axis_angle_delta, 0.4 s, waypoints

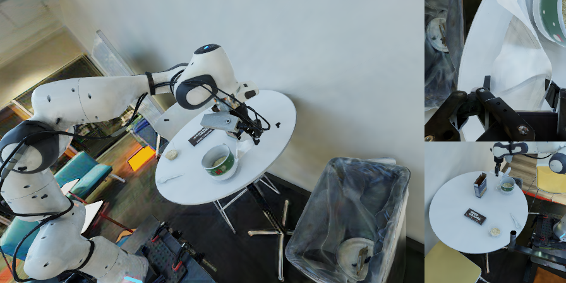R 602 -275 80, -1 12 -99, -6 99 12, 65. Camera 243 -761 509, 38 78 -50, 60 -62 -50

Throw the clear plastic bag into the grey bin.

position: 0.4 -0.5 0.0; rotation: -0.35 0.54 -0.77 0.2; gripper: 2.4
